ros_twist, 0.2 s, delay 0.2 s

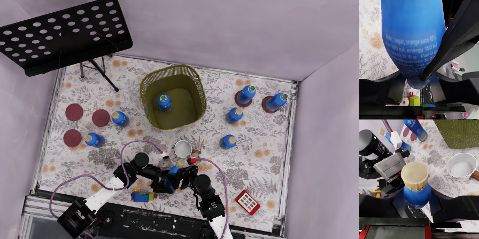R 265 -40 200, 45 77 -46, 48 -64 -60, 52. L 210 -41 148, -19 -96 -22, -76 0 65, 52. Camera 300 -60 1547, 14 2 -99, 16 -99 0

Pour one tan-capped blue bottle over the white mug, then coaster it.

right_twist: {linear: {x: -0.068, y: 0.013, z: 0.004}, angular: {x: -0.31, y: -1.04, z: -0.03}}
right_gripper: {position: 0.013}
left_twist: {linear: {x: 0.020, y: -0.001, z: -0.007}, angular: {x: -0.31, y: -1.05, z: 0.01}}
left_gripper: {position: 0.012}
